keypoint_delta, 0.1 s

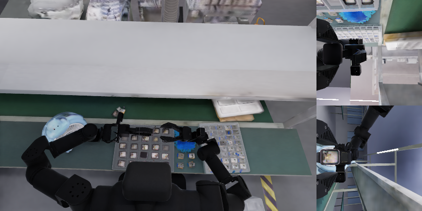R 31 948 265, -96 -28 2, 2 0 100, 55. L -32 955 263, 99 12 -3, 12 -99 -1, 45. Camera 1157, 1 91 41, 100 -1 0

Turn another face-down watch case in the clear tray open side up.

R483501500503492496503492505 L500510504495483501508470499
